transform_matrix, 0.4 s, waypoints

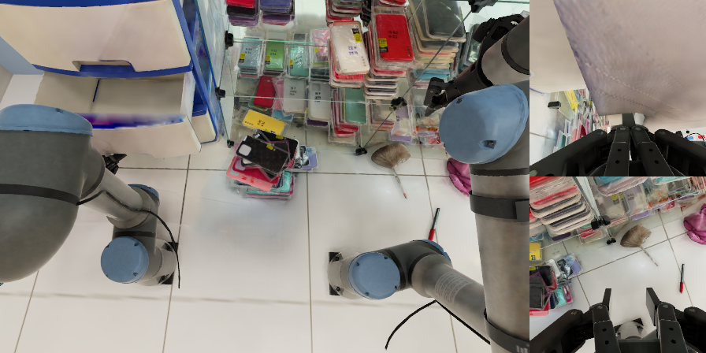R 334 -399 446, 16 -6 -99, -31 -95 0, 40. L 290 394 223, 69 -72 5, -10 -3 99, 0. Camera -4 -40 945, 33 1 -94, 6 -100 1
right matrix: 0.936 -0.314 0.160 0.334 -0.309 -0.949 -0.056 -0.399 0.170 0.003 -0.985 0.446; gripper: 0.040
left matrix: 0.713 -0.096 0.694 0.290 0.695 -0.028 -0.718 0.394 0.088 0.995 0.047 0.223; gripper: 0.000

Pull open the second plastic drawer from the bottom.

left matrix: 0.714 -0.095 0.693 0.265 0.695 -0.023 -0.719 0.392 0.084 0.995 0.050 0.223
